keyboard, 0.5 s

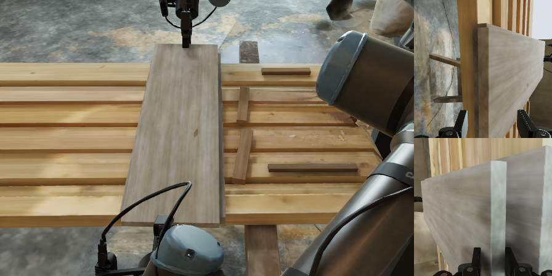R -60 621 1139, -1 55 -84, 1 84 55, 27. L -66 631 440, 1 44 90, 0 -90 44, 56. Camera 700, 1 66 75, 100 -1 0

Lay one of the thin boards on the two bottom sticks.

R> x27 L> a1 f25 w45 k1 x1
